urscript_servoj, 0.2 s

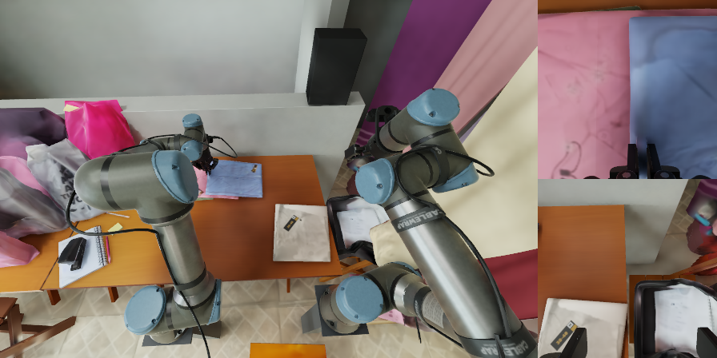R joints -73 -55 -112 -79 84 16, 371 -364 409, 43 0 -90, -1 -100 -1, 88. L joints -84 -115 -97 -60 91 6, 615 240 90, 0 -1 -100, 0 -100 1, 9. Camera -101 -34 919, 62 -3 -78, -4 -100 0
servoj([-1.2824, -0.9656, -1.9581, -1.3793, 1.4691, 0.2767]) # right
rq_move(0) # right
servoj([-1.4601, -1.9990, -1.6954, -1.0457, 1.5818, 0.1046]) # left
rq_move(228) # left

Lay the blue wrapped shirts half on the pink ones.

servoj([-1.4645, -1.9838, -1.6939, -1.0626, 1.5816, 0.1003]) # left
rq_move(132) # left
